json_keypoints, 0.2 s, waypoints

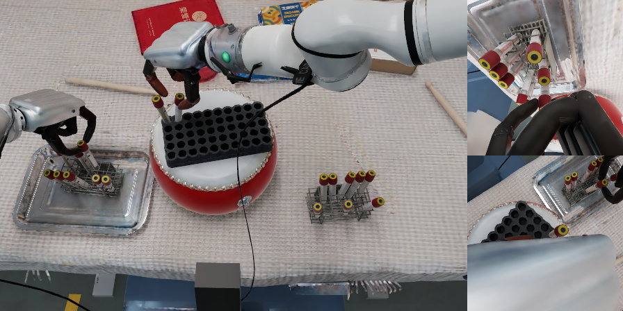R 395 97 218, -30 28 -91, 59 80 5, 29, tips -14 94 122, -30 119 150, -27 73 82, -42 76 72, -57 80 60. L 375 280 102, -25 -44 -87, 94 -34 -10, 15, tips 7 100 117, 28 116 144, 27 80 87, 42 86 73, 58 86 61. Camera -12 -17 722, 51 3 -86, 2 -100 -2
{"right": {"points": [431.2, 63.0, 327.0, 381.0, 77.3, 216.2, 410.0, 116.5, 218.9], "thumb": [-13.8, 93.8, 122.3], "index": [-30.0, 118.9, 149.8], "middle": [-26.5, 73.3, 82.2], "ring": [-42.0, 75.7, 72.4], "little": [-57.3, 80.5, 59.9]}, "left": {"points": [404.9, 332.1, 205.5, 391.5, 273.9, 100.0, 358.9, 285.6, 103.4], "thumb": [6.5, 99.9, 117.3], "index": [27.9, 115.8, 143.8], "middle": [26.5, 79.8, 87.1], "ring": [41.7, 85.6, 73.5], "little": [57.6, 85.9, 60.8]}}

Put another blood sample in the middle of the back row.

{"right": {"points": [422.2, 37.4, 346.3, 374.7, 60.6, 235.1, 411.9, 100.4, 241.1], "thumb": [-13.5, 94.2, 121.6], "index": [-30.0, 117.7, 149.5]}, "left": {"points": [411.6, 329.0, 242.6, 391.4, 273.9, 137.5, 372.7, 280.7, 139.4]}}
